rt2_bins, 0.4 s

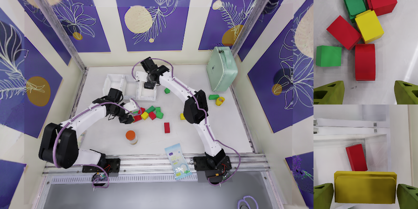R 494 44 139, 54 25 -80, 84 -15 51, 62. L 267 149 82, 18 -45 -87, -92 -39 1, 49. Camera -112 -8 853, 51 0 -86, -2 -100 -1

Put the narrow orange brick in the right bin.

0 128 128 128 127 128 128 112 128 128 128 128 128 128 121
